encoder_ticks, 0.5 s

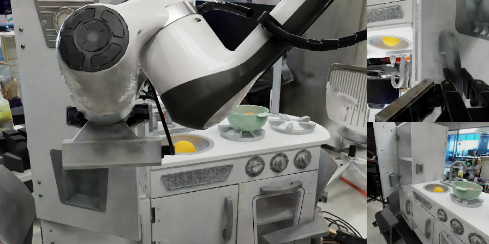R joints 21 19 21 -113 -78 120 120, 609 300 159, 73 -42 -53, 50 87 0, 17. Camera -6 618 376, 75 -59 -30, -62 -79 0
2287,2260,2289,762,1160,3413,3415,17

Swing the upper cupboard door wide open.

2394,2402,2313,975,1232,3213,3414,0
